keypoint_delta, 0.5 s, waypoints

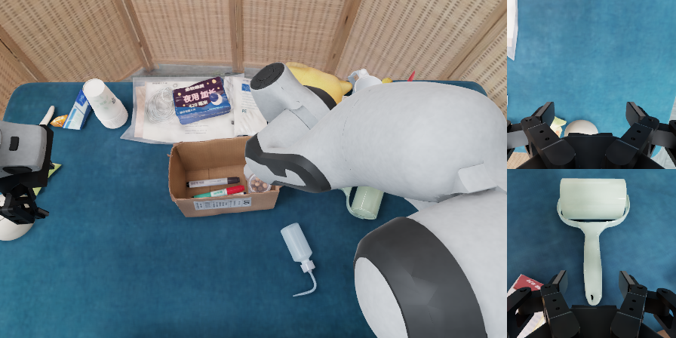R 169 797 310, 43 88 -19, -39 -1 -92, 61. L -379 616 197, 0 100 0, 10 0 -100, 85. Camera 872, 1 93 36, 100 -1 0

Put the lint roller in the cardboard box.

R522546490502499505499500497 L500500500500500496499500505
